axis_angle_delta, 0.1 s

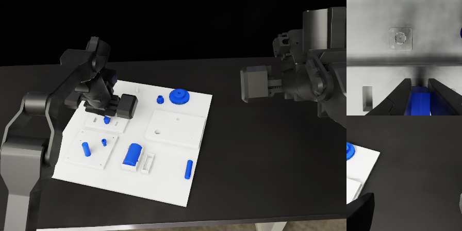R 356 -255 284, 77 -1 -64, 0 -100 2, 58. L 530 130 36, 26 -9 -96, -32 -95 0, 10. Camera -120 -10 716, 68 -5 -73, -8 -100 -1

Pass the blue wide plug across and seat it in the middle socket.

right rotation: -0.79 -0.28 0.55 0.1; gripper: 5.9
left position: 0.0 0.0 -0.3; rotation: 0.27 -0.02 -0.96 0.4; gripper: 0.8
